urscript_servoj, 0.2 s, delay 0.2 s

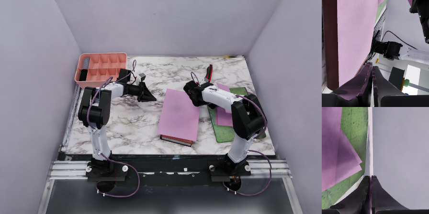R joints 30 104 70 -57 65 6, 318 -294 143, 43 -79 -43, 15 -41 90, 3. L joints -11 113 68 -10 67 -42, 349 74 124, 4 -94 -33, 10 -33 94, 0. Camera -175 52 946, 49 -2 -87, -1 -100 1
servoj([0.5177, 1.8230, 1.2151, -0.9947, 1.1405, 0.1067]) # right
rq_move(247) # right
servoj([-0.1982, 1.9751, 1.1877, -0.1683, 1.1660, -0.7286]) # left
rq_move(255) # left

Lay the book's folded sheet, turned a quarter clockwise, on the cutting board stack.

servoj([0.4711, 1.9285, 1.3158, -1.2457, 1.1411, 0.3118]) # right
rq_move(255) # right
servoj([-0.1809, 1.9597, 1.1467, -0.1740, 1.0854, -0.6651]) # left
